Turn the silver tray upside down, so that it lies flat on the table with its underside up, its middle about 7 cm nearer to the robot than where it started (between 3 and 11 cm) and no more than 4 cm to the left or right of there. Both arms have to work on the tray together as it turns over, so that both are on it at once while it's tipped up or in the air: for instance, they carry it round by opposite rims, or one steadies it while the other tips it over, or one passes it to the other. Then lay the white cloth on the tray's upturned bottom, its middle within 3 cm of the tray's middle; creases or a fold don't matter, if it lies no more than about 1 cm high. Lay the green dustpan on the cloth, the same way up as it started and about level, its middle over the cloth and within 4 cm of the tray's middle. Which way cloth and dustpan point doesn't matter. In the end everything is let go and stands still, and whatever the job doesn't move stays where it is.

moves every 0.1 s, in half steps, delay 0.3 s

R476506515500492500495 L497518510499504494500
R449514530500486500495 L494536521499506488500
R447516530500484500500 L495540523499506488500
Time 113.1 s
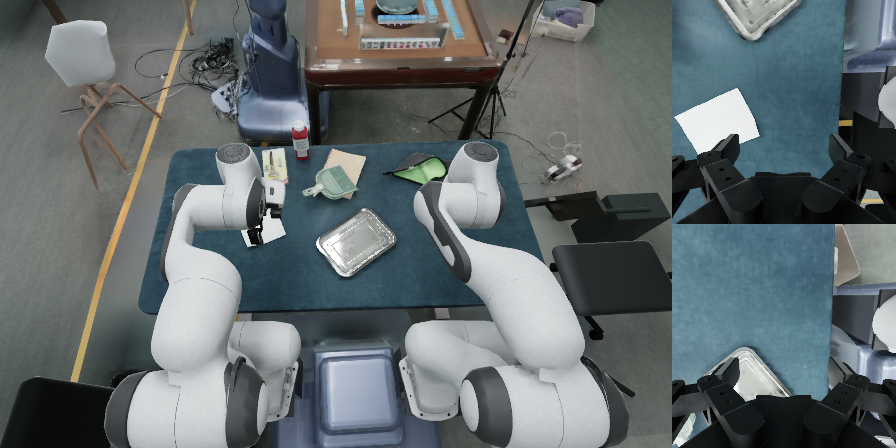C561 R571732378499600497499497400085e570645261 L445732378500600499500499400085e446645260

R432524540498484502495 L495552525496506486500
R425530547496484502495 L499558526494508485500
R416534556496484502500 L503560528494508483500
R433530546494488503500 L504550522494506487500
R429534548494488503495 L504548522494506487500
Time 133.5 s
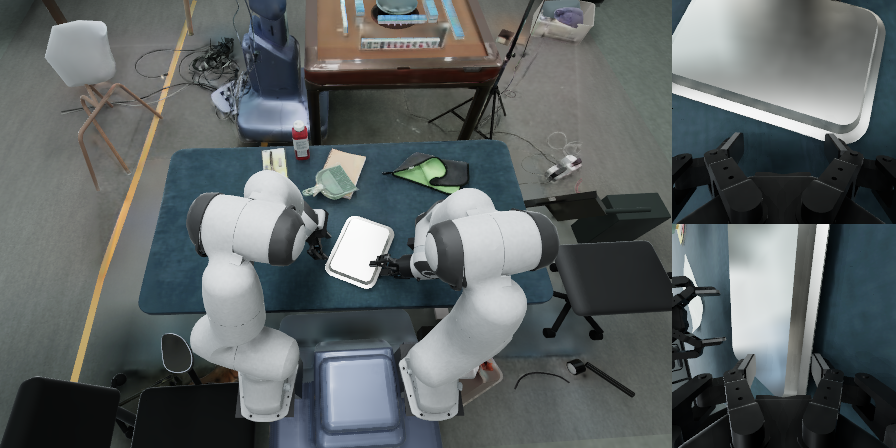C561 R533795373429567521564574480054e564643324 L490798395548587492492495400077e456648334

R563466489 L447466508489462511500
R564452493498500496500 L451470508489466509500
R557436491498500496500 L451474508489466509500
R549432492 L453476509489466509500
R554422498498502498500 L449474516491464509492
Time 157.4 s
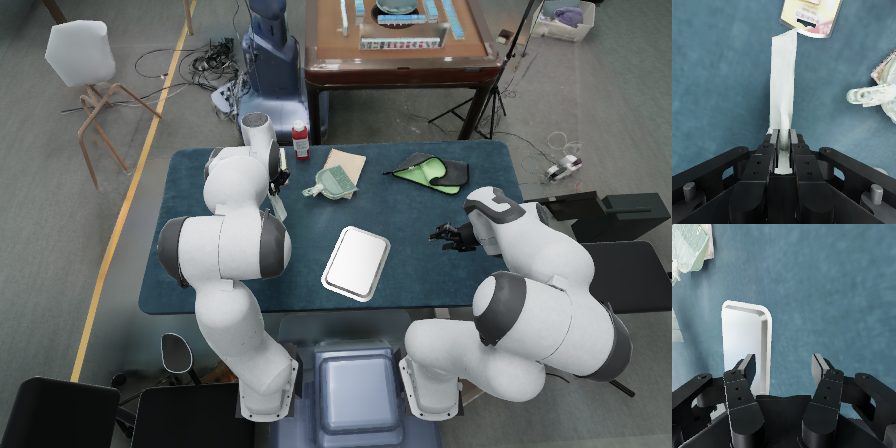C561 R579765383445582517578557475054e577638288 L446759428500600500591500541009e451642322

L502504498
hold
hold
hold
hold
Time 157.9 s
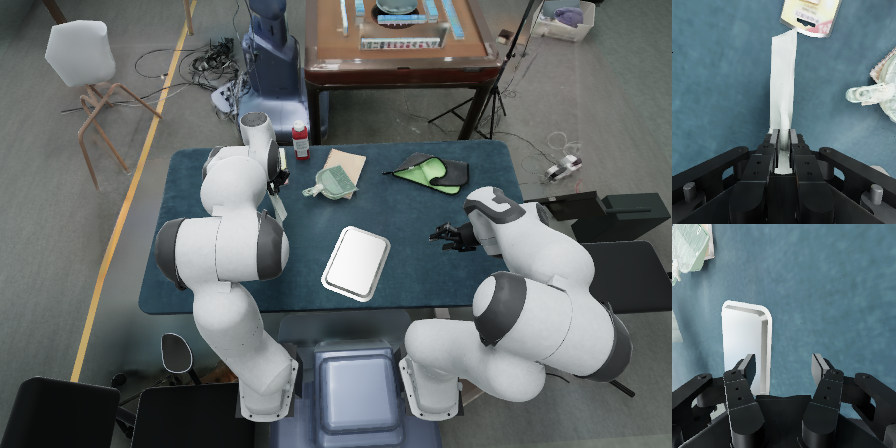C561 R579765383445582517578557475054e577638288 L446758428501600500591499541009e450642321

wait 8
L522500485500508500491
L547498467500518500491
L554498460500520500491
L571498448502522498491
L576496441502520496491
L579498435502522496491
L561498449502516496491
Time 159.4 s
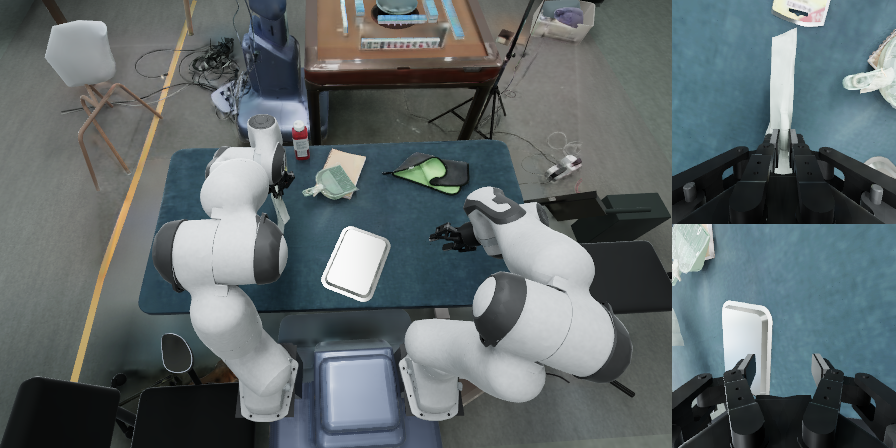C561 R579765383445582517578557475054e577638288 L451758425499600499594502535009e449641319

L563500449502516496491
L565502448502518496491
L574504443502520498491
L559504453502516498491
L563506453502516498491
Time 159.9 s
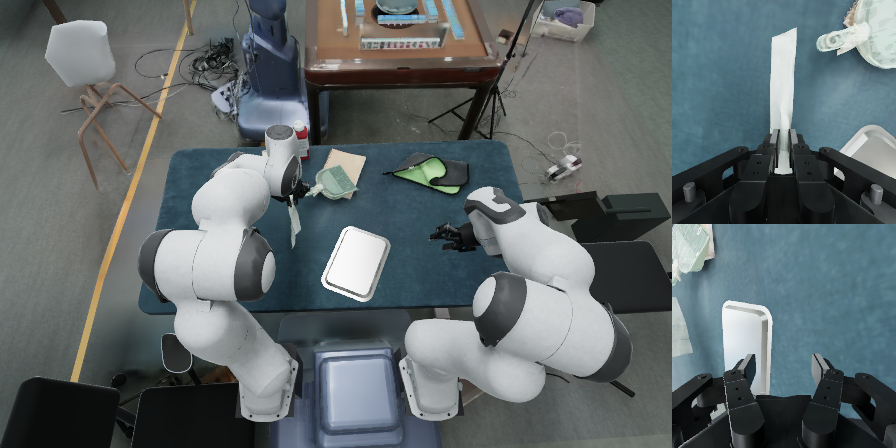C561 R579765383445582517578557475054e577638288 L463758416499600499597501523009e445639313

L565508450502518498491
L572512446502520498491
L558510457502516498491
L561512455502516498491
L561516455500518498491
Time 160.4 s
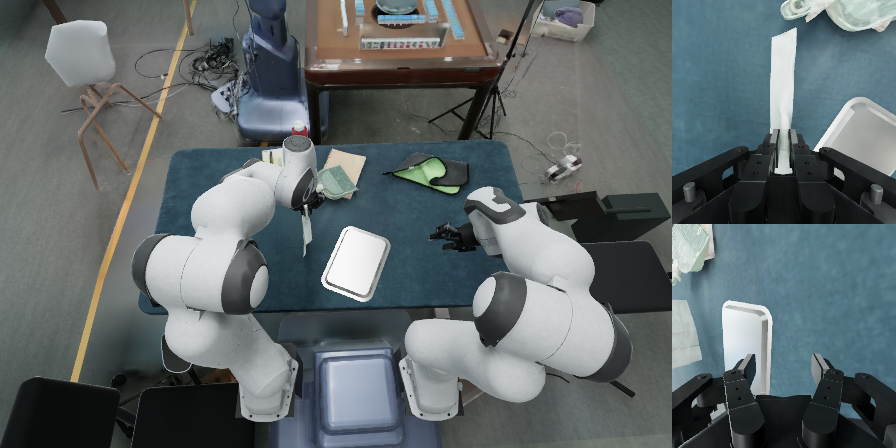C561 R579765383445582517578557475054e577638288 L475759407499600500599501512009e443639309

L571518450500520498491
L556516461500516498491
L560520461500518498491
L564526461500518498491
L573532455500520498491
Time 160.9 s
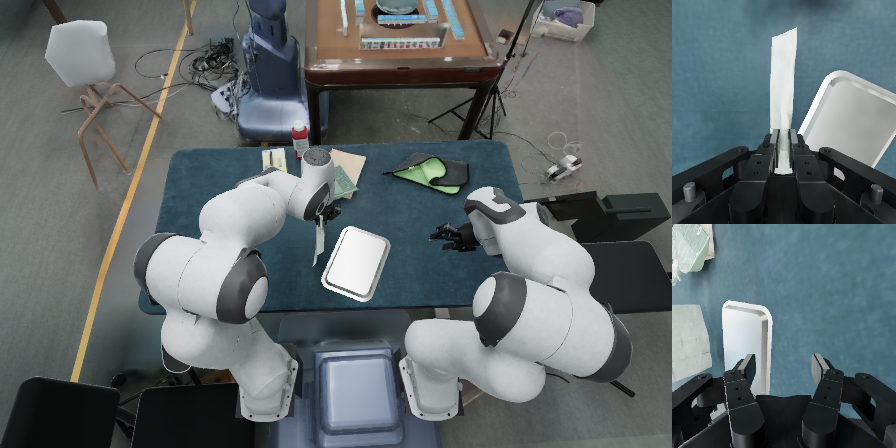C561 R579765383445582517578557475054e577638288 L488762399499600500600501500009e444638307

L558528465500516498491
L561538467500516498491
L563548471498516498491
L573558468498518498491
L560552475496516500491
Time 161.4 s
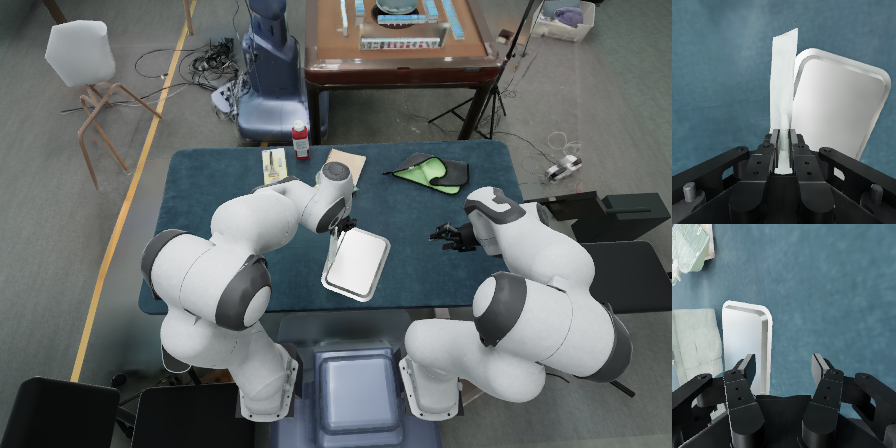C561 R579765383445582517578557475054e577638288 L499765391500600501599500488009e446638307

L562560477496518500491
L564564479496520500491
L572570478496522498491
L559560485496516498491
L559566487496516500491
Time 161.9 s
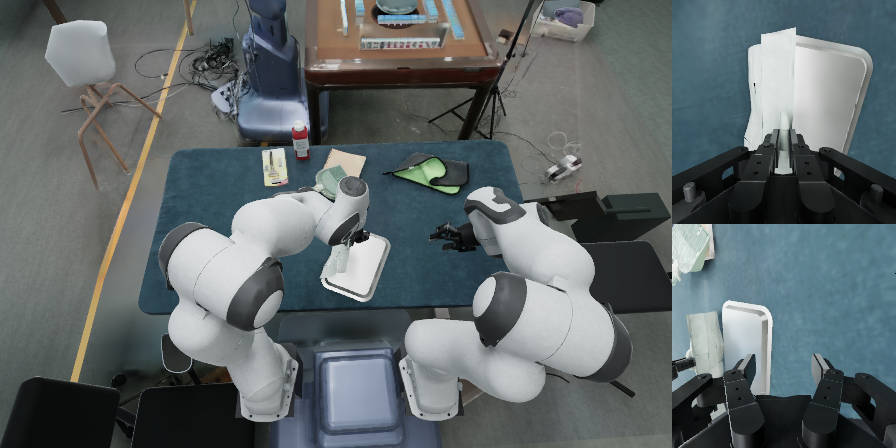C561 R579765383445582517578557475054e577638288 L509771385500600502598501478009e452639309

L561570489496516500491
L569578488496518500491
L560566495496514500491
L562572495496510500491
L566574495498506500491
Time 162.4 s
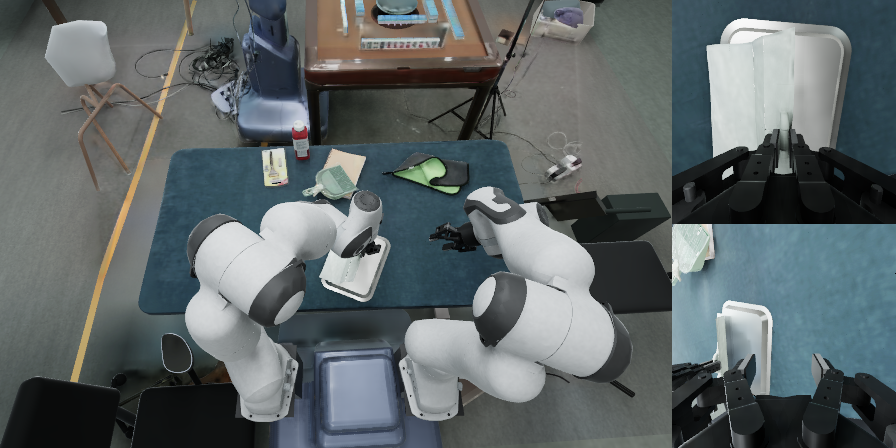C561 R579765383445582517578557475054e577638288 L519780379500600502595500468009e462641312

L556562498
L552558498
L548550499
L539538504496498498521
L529528507496498498521
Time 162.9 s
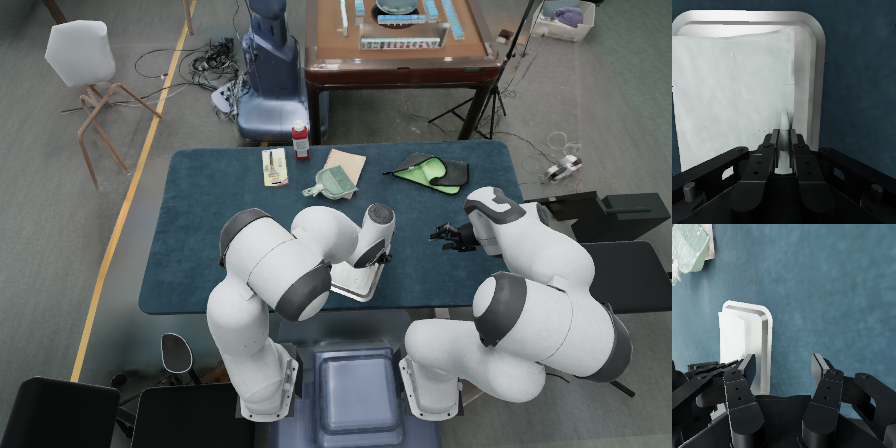C561 R579765383445582517578557475054e577638288 L528790376500600502593501463009e472645316

L521522508496498498521
L515518508498498498510
L513518507
L513518507
L513518507
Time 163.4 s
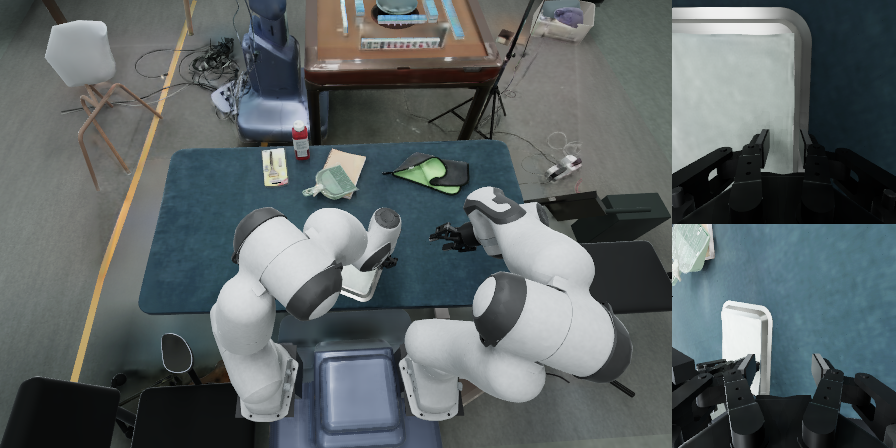C561 R579765383445582517578557475054e577638288 L531793375500600502592501462030e476647317

L509516507
L505510506
L502504504
hold
L491466509500506500500
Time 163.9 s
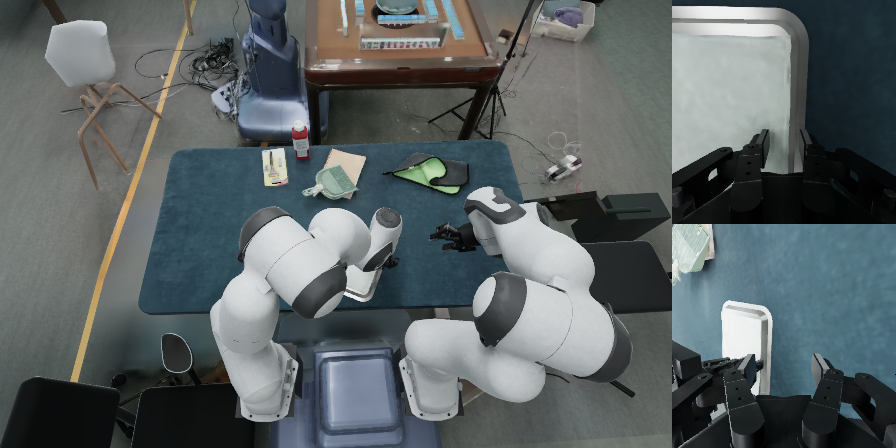C561 R579765383445582517578557475054e577638288 L533795376500600501593500463030e479648318

L484438516500514500500
L460416541498520500507
L437398562498524502507
L420404573498524502510
L414420574500522504500
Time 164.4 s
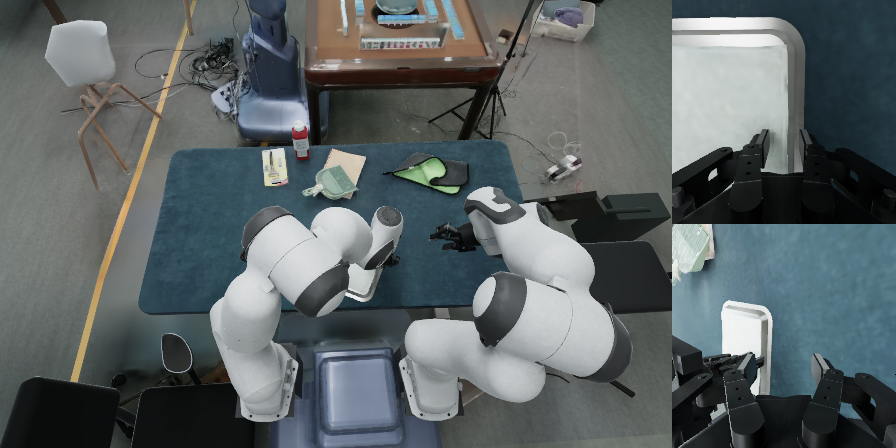C561 R579765383445582517578557475054e577638288 L534794378501600501591500460030e479649319

L419438564500518504500
L424454557501518506500
L428464556499518506500
L430466556499520506500
L428468560499520506507
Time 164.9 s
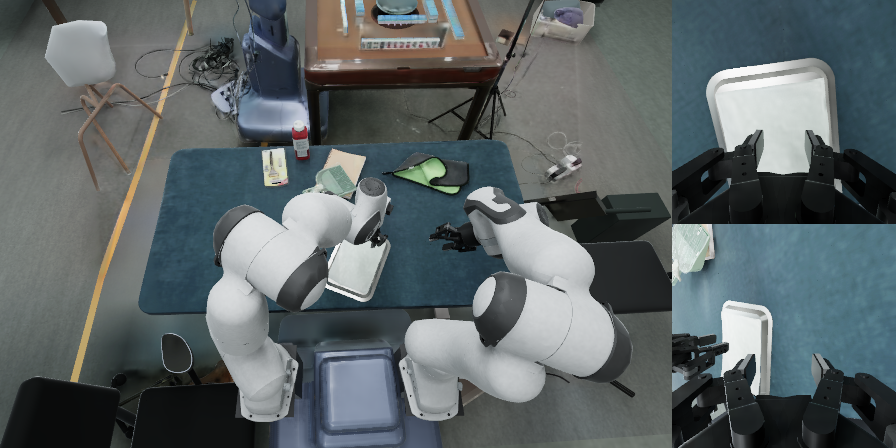C561 R579765383445582517578557475054e577638288 L523781393503600501586498448041e469645319

L427470565499518506507
L429474564499518506506
L429480566499518506500
L429486568497518506500
L433490568497516506500
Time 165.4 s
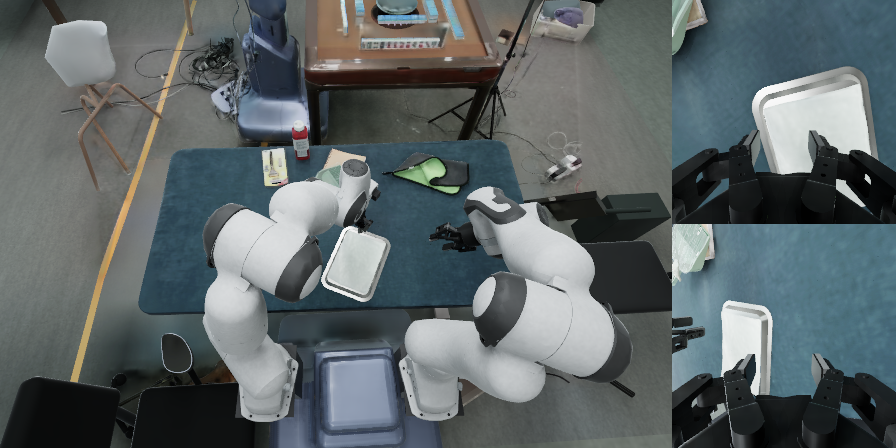C561 R579765383445582517578557475054e577638288 L512777405503600501579499439047e466645322

L433494570497516506508
L436496572496516504508
L437498569496516504507
L438500571496514504500
L436500572494514503500
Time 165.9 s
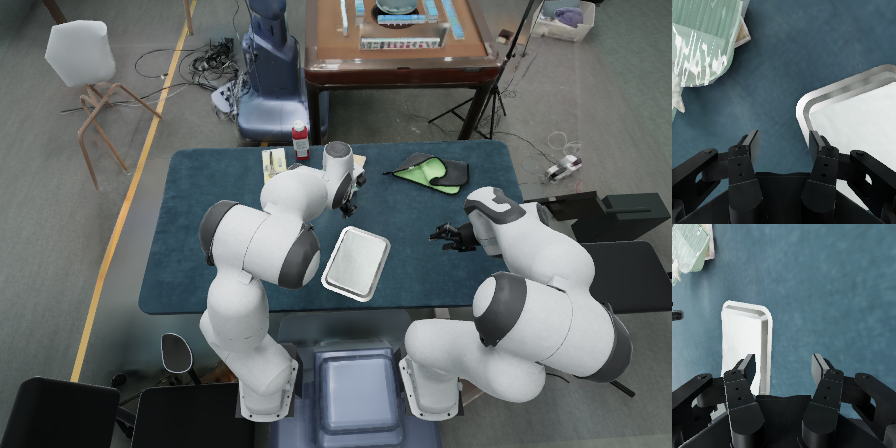C561 R579765383445582517578557475054e577638288 L500774419502600502572500430052e464646326

L439500569494514503500
L438502571494516503500
L440502571496516502500
L445504565496514502500
L459502549496510502500
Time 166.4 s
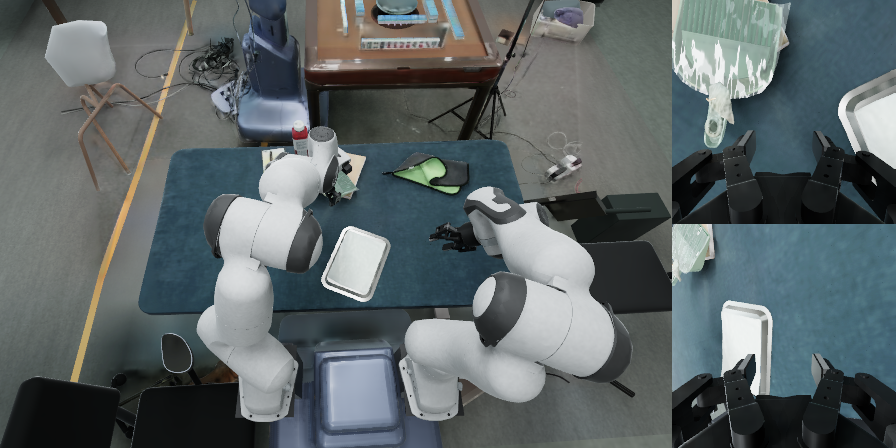C561 R579765383445582517578557475054e577638288 L489774433501600502564501423055e465650333

L468506540496508502500
L477506531494508503500
L481506526494506501500
L480504522496506500500
L482502518
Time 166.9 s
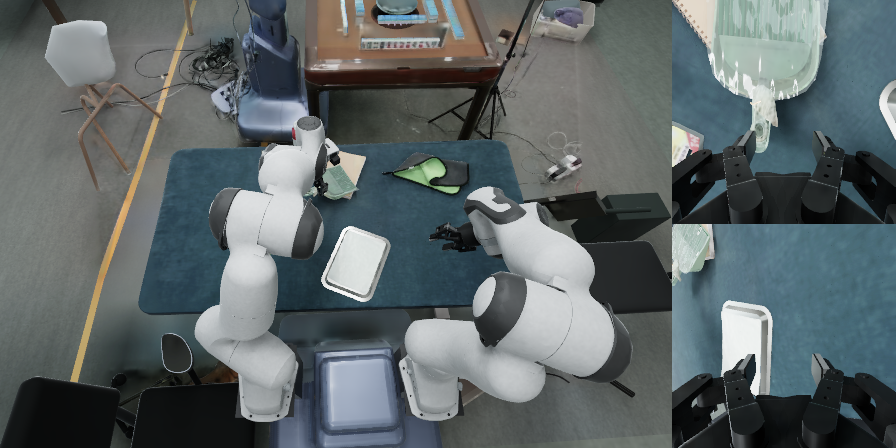C561 R579765383445582517578557475054e577638288 L480776444500600502557502418055e465654341

L483500514
L485498512496502500500
L485498512496504500500
L485498512
L489496509
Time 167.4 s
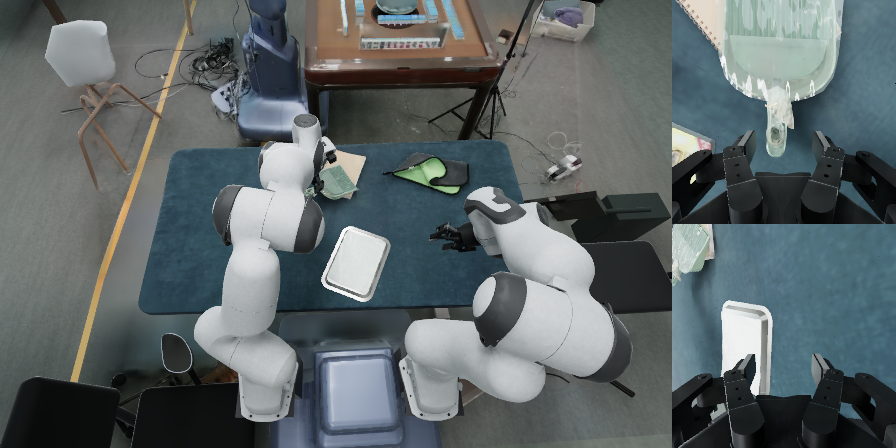C561 R579765383445582517578557475054e577638288 L477778448500600502554501416055e465657344

L493494505
L496492500
L498490498
L496490496
L496490496
